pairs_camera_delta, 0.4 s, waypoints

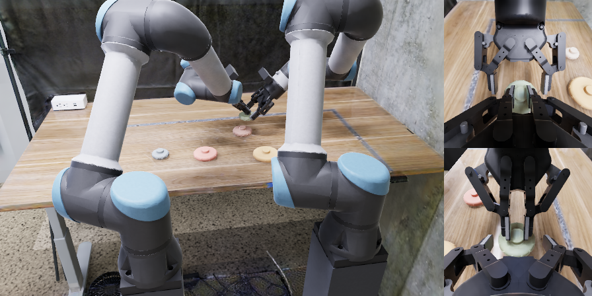R 107 -136 1450, -69 66 28, -15 -51 85, 85. L 90 -150 1436, 70 56 45, 15 50 -85, 20. Camera 713, -1 -86 -51

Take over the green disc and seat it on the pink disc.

R: position x=-6 y=+4 z=-1 rotation rx=-0.3 ry=+0.1 rz=+0.0 grip=-1 | L: position x=+0 y=+0 z=+0 grip=-20
